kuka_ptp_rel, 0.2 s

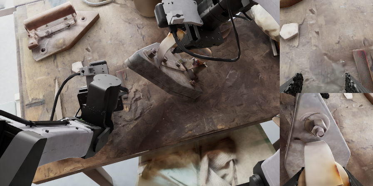R joints 1 95 85 -69 -35 -87, 332 -137 193, 15 57 -81, 99 -4 15, 39. L joints -38 103 36 26 -28 -19, 363 56 28, 80 -5 -59, -8 -100 -3, 51. Camera -21 -6 715, 44 -4 -90, -25 -97 -8

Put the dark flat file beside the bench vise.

R: GRIP(0.0)
L: PTP_REL {A1 -5.08, A2 -0.19, A3 -0.75, A4 -1.54, A5 -4.43, A6 -4.07}
